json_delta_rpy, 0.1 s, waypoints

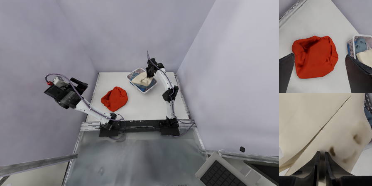R 459 -94 229, 49 23 -84, 20 -97 -15, 8. L 187 430 420, 86 27 -44, 48 -71 52, 87. Camera -177 32 955, 51 -4 -86, -3 -100 3

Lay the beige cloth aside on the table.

{"right": {"position": {"x": -31.1, "y": -39.1, "z": 95.0}, "rotation": {"roll": 0.7, "pitch": -11.3, "yaw": -2.6}, "grip": 0.00}, "left": {"position": {"x": 0.3, "y": 1.0, "z": 0.0}, "rotation": {"roll": -0.1, "pitch": -0.2, "yaw": -0.3}}}
